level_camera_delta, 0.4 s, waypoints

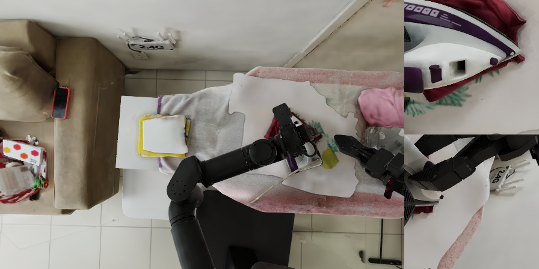R 476 894 18, -56 62 55, 70 1 71, 0. L 384 964 24, 47 88 -3, 83 -43 36, 59. Camera 1089, 0 100 4, 100 0 0

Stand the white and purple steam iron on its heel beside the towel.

R501500500500499500500 L499501500500501501442
